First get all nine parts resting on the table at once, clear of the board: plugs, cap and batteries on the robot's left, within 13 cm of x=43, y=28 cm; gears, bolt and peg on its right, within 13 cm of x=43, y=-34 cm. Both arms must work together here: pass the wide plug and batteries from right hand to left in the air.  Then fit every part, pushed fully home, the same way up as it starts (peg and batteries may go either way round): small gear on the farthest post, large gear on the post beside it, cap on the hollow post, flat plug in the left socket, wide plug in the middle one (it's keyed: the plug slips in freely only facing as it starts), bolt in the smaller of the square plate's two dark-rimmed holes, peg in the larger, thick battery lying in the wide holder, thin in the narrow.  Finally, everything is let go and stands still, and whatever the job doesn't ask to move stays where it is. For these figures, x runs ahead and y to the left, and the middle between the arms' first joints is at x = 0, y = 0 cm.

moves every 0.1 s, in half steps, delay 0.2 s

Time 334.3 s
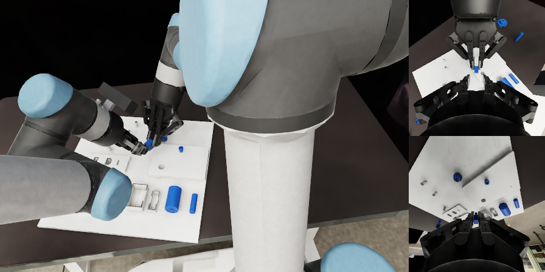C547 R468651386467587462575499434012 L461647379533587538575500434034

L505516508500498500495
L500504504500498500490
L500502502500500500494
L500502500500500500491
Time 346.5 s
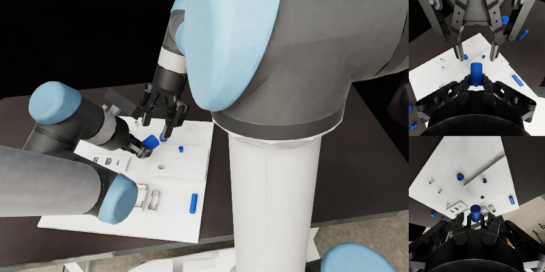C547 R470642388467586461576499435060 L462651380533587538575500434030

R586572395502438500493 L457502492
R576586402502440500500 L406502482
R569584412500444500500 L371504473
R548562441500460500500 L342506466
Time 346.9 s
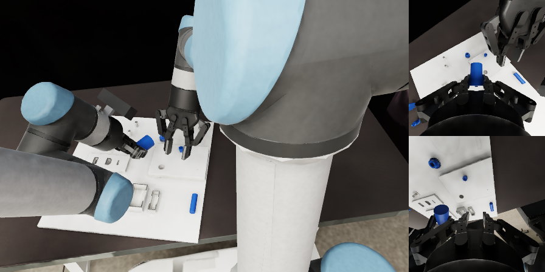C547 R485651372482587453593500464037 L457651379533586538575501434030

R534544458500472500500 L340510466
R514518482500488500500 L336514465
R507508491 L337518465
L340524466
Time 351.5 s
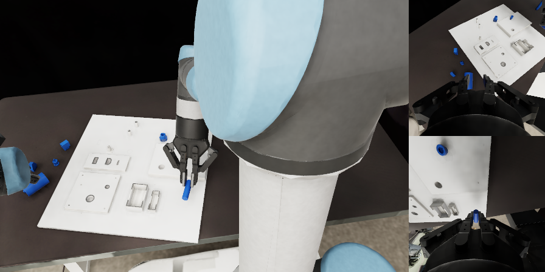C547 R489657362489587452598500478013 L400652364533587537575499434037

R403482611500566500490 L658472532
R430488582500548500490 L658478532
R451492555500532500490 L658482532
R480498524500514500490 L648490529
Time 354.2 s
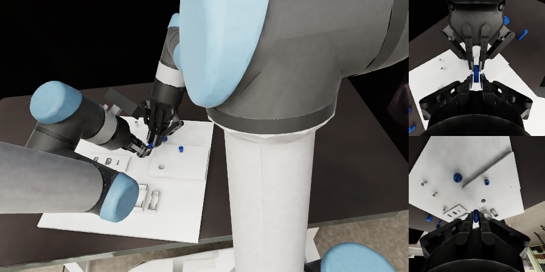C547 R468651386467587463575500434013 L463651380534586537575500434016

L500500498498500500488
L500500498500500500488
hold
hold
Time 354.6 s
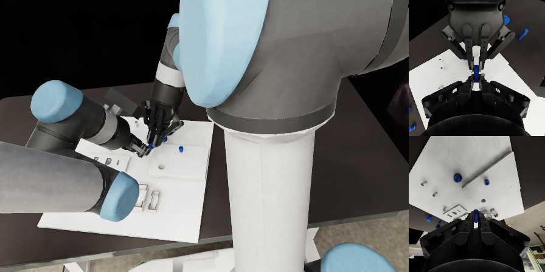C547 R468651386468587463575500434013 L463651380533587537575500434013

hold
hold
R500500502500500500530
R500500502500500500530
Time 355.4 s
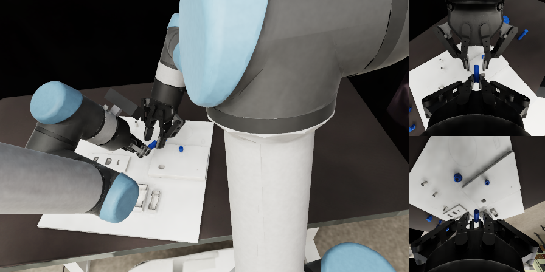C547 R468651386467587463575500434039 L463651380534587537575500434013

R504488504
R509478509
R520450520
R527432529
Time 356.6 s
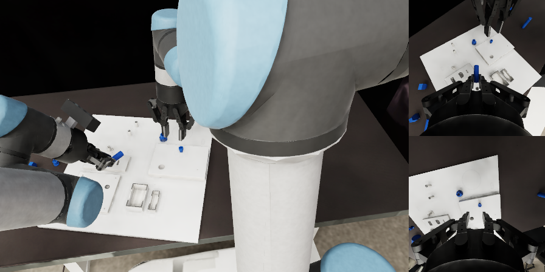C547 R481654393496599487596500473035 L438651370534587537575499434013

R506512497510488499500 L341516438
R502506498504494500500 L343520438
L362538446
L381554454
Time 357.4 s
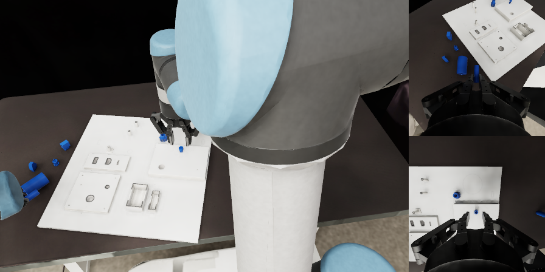C547 R484660393500600500599500489035 L392663351533587536575500434013

L500516502
L500510500
hold
hold
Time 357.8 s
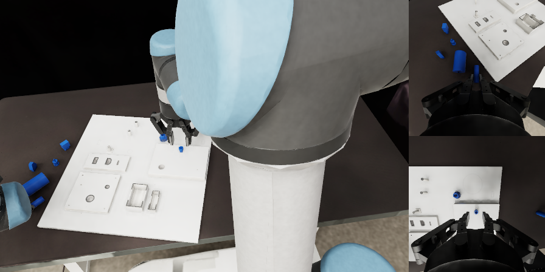C547 R484659393500600500599500489035 L392670351533587537575500434013

hold
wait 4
R502516500 L500500502500500500520
R502530500 L500500502500500500520
R502538498 L500498502500500500520
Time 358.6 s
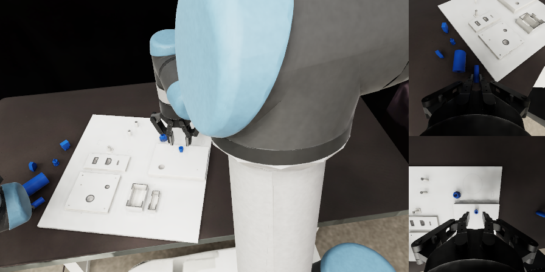C547 R484660393500600500599500489035 L392670351533587536575500434013

R500534500 L498498500500500500509
R500524500500502500494 L491480493
R500518500498502500494 L484462486
R502510498498500500490 L475436507493486507500
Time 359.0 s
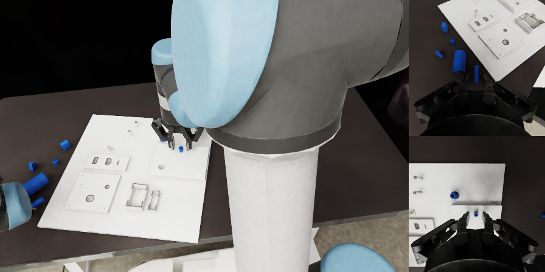C547 R484665393500600501599500489034 L392670351533587536575499434032

R502508498498500498495 L469426531483474514500
R500504500500500500491 L469444590466450524500
L475470627453436529500
R500502502500500500477 L483504647446430526500
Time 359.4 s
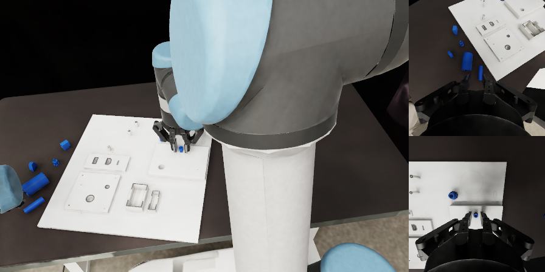C547 R484666393500600501599500489024 L387660354525591533581499442032

R500500500500500500481 L484516636448434519500
R500498500500500500483 L488522596463452510500
R500498500500500500489 L493516567474468505500
R500500500500500500489 L498508524490488501500
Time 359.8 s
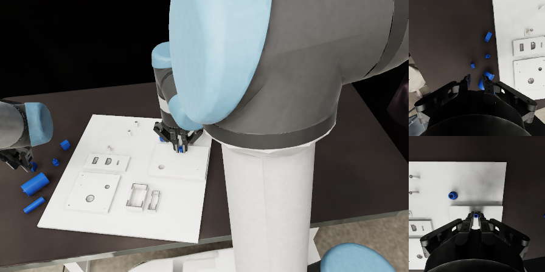C547 R484666393500600501599500489012 L384660377502600508598499479032

R500500502500500500489 L499502512494494501500
hold
hold
hold
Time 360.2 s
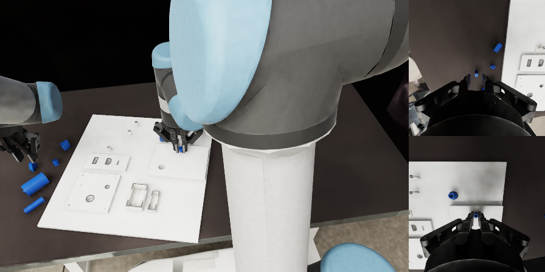C547 R484666393500600501599500489012 L383662383500600500599500489032

hold
R500484500
R500470500
R500450500
R500444502
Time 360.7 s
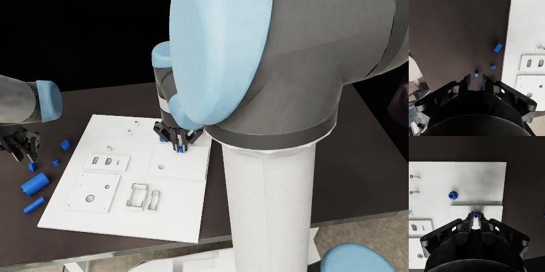C547 R484665393500600500599500489012 L383662383500600499599500489032

R522428502
R547418503500496500490
R597432504500492500490
R631456507500490500490
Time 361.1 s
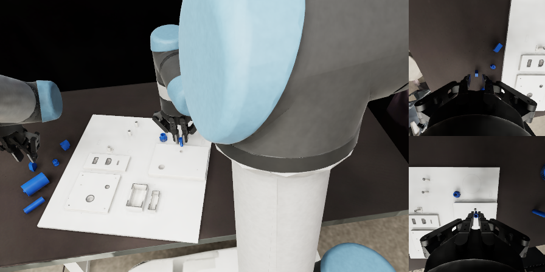C547 R486655393500600500599500489012 L383662383500600499599500489032

R659484506502488500490
R661492505502488500490
R657512504502488500490
R651524504500488500490
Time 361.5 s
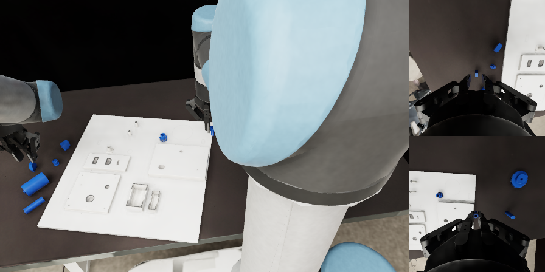C547 R509648394500600500600500495012 L383662383500600499599500489032

R609556503500492500490
R570576501
R526586499
R510576499
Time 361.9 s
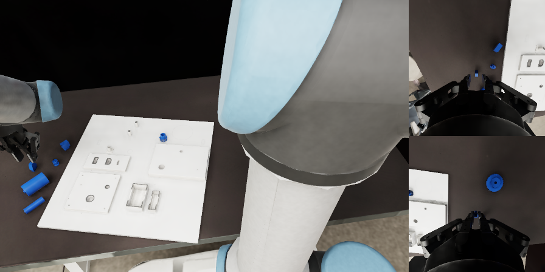C547 R533654395501600501600499502012 L383662383500600499599500489032

R500554498
R500538498
R500516498
R498508498
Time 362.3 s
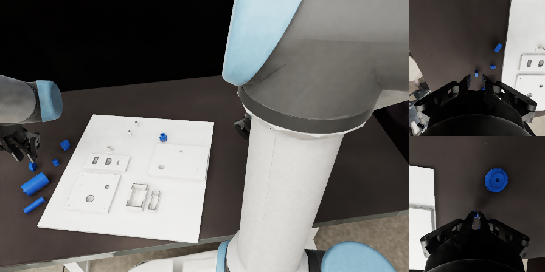C547 R535666395501600501600499502012 L383662383500600499599500489032

hold
hold
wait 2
R500500498500498500515
R500500498500498500515
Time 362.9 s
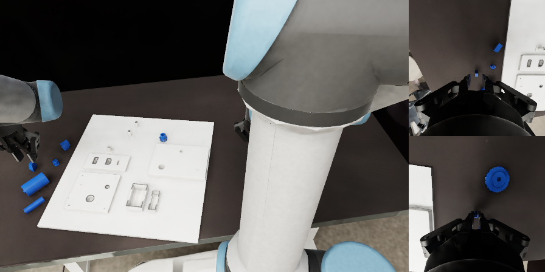C547 R535668395501600501600499502012 L383662383500600499599500489032

R500500500500498500515
R500500500500500500506
R500478500
R500454500
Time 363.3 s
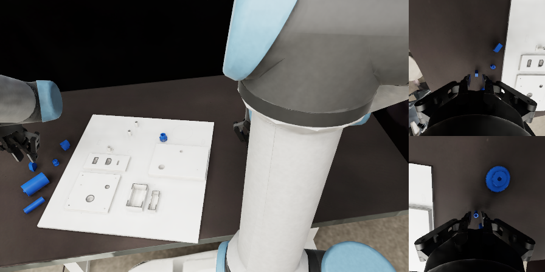C547 R535668394500600500600499502026 L383662383500600499599500489032

R469430507500502500511
R437424515500504500511
R386442526502506500510
R358464531502508500500
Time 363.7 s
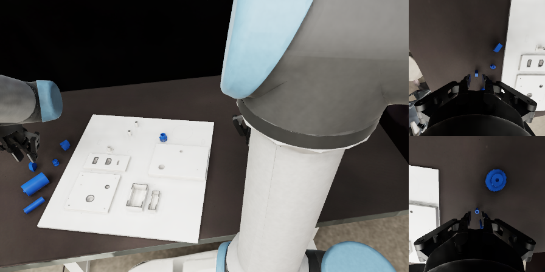C547 R532660395500600500600500502033 L383662383500600499599500489032

R335486533500510500500
R335492533498510500500
R337504533500510500500
R337510533500510500500
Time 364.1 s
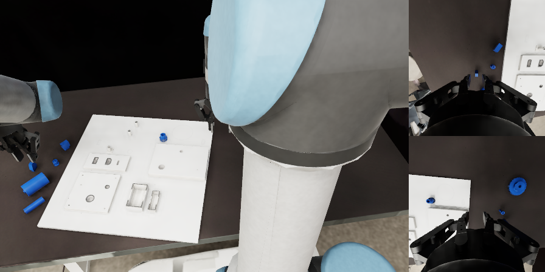C547 R507653400500600500600500496038 L383662383500600499599500489032

R346520530500510500500
R358526529498508500500
R412536519
R455542511
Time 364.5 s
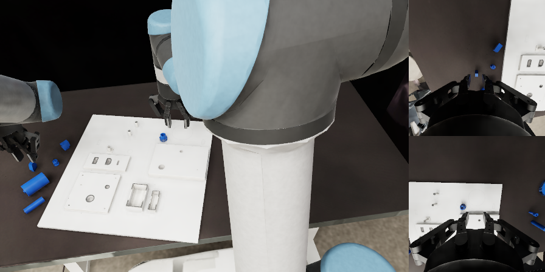C547 R479655405500600500600500490038 L383662383500600499599500489032

R494528503
R498514500
hold
hold
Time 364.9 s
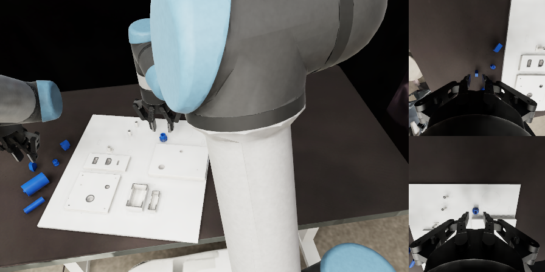C547 R470661407500600500599500489038 L383662383500600499599500489032

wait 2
R498514500
R496526500
R496534500
R498530498
R500522498500500500494
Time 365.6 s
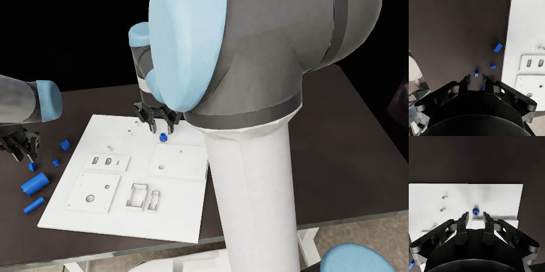C547 R470664407500600500599500489038 L383662383500600499599500489032

R500514498500500500494
R500508498500500500490
R500504498500500500495
R500504498500500500492
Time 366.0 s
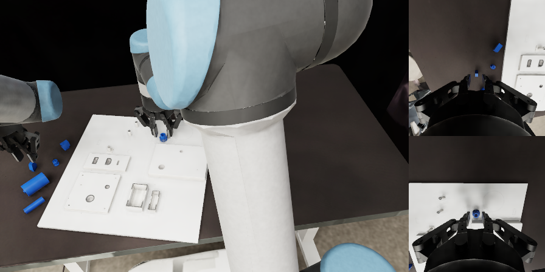C547 R470667407500600500599500489032 L383662383500600499599500489032

hold
R500500500500500500474
R500498500500500500477
R500498500500500500479
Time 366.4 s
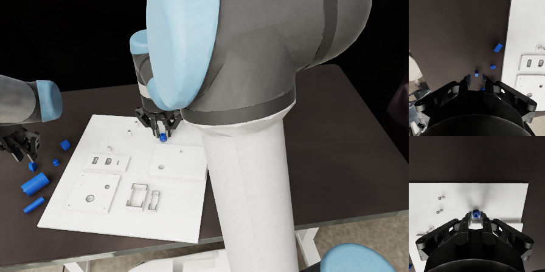C547 R470667407500600500599500489023 L383662383500600499599500489032

R500498500500500500486
R500498500500500500486
R500498500500500500486
R500476500
R500454500
R536432500
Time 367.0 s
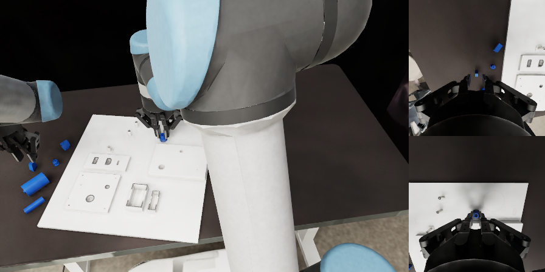C547 R470667407500600500599500489014 L383662383500600499599500489032

R574426498
R626444497500502500490
R648466495
R666488493
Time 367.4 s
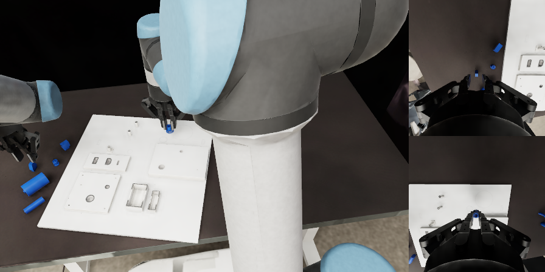C547 R478656407500600500599500489014 L383662383500600499599500489032

R668494493
R668502493502502500490
R668508495
R650524495
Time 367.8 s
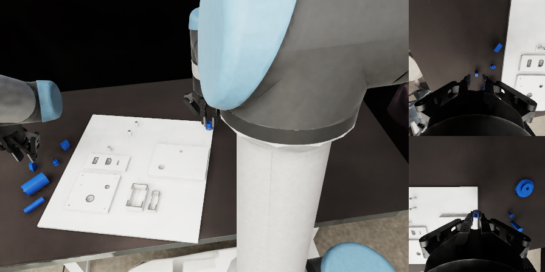C547 R507654405500600499599500488014 L383662383500600499599500489032

R636540494
R580560496
R538570498
R502560502
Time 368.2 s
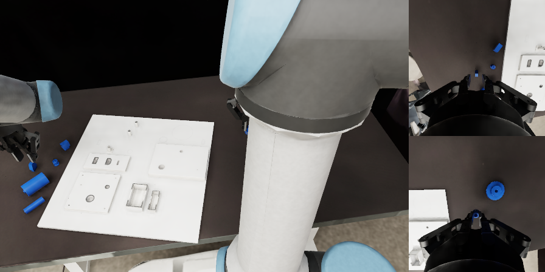C547 R533659404500600500599500487014 L383662383500600499599500489032

R502542500
R500518500
R500508498
hold
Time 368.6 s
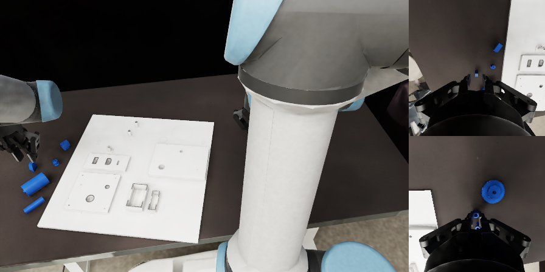C547 R535668404500600500599500487014 L383662383500600499599500489032

hold
hold
R502500500500502500515
R502500500500502500515
R500500500500500500515
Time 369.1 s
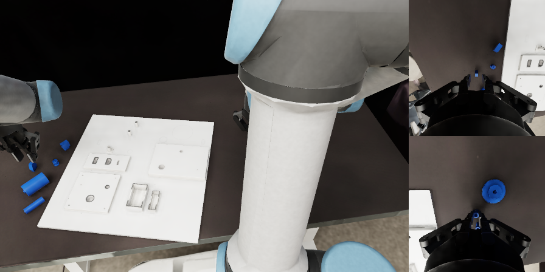C547 R535668404500600500599500487014 L383662383500600499599500489032

R500500500500500500507
R500486500
R500470500
R523462524500498500525
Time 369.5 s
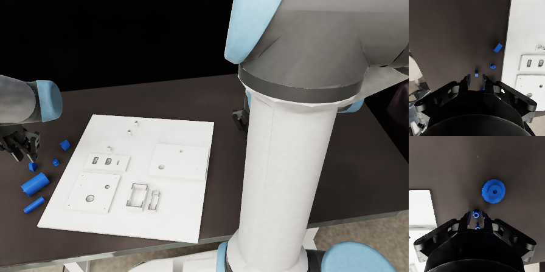C547 R535668404500600500599500487029 L383662383500600499599500489032

R545462548500498500525
R565480568500498500523
R565494570500498500510
R550506553
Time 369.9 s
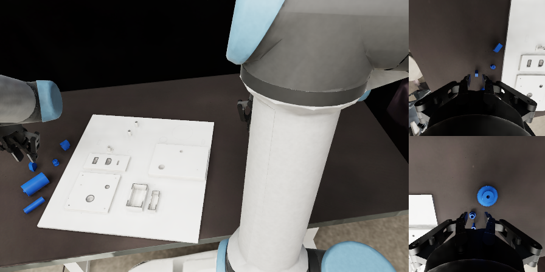C547 R540663409500600500599500487049 L383662383500600499599500489032

R534502537
R514500517
R507500509
hold
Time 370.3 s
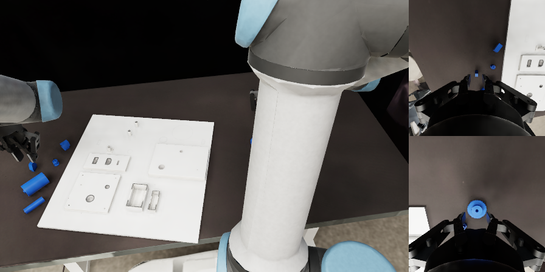C547 R548663417500600500599500488054 L383662383500600499599500489032

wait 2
R500512502 L500518500
R500526502 L502534500
R500532502 L502542500502500500500
R500528500 L502538498
